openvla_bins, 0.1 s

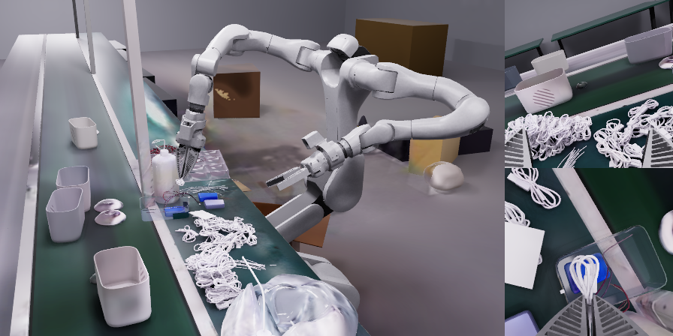R -250 28 1899, -22 95 20, -96 -25 12, 5. L 70 54 1656, -87 45 -19, -23 -4 97, 119. Camera 819, 0 -94 -34

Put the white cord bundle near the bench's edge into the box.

116 127 125 127 135 134 0 128 128 128 128 128 128 253
